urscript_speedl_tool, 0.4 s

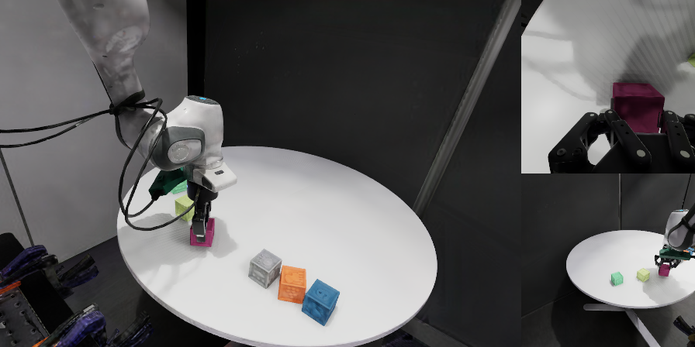R -100 480 571, 1 100 1, 0 -1 100, 49. Camera 517, 5 45 89, 99 -11 0

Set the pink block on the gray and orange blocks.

speedl(in_tool([-0.104, -0.041, -0.166, 0.00, 0.00, 0.40]), a=5)
rq_move(229)
